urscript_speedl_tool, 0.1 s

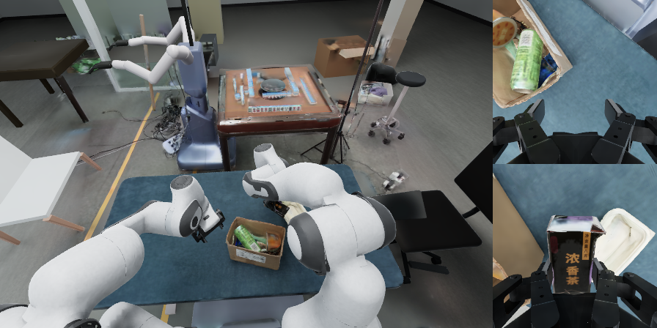R 111 914 592, 21 97 -15, 59 0 81, 43. L -163 863 428, 15 99 -2, -74 10 -66, 72. Camera 1090, -2 73 68, 100 3 0

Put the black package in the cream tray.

speedl(in_tool([-0.038, 0.098, 0.101, 0.14, 0.01, 0.55]), a=5) # right
rq_move(245) # right
speedl(in_tool([0.041, -0.119, 0.074, -0.02, 0.09, 0.17]), a=5) # left
rq_move(39) # left
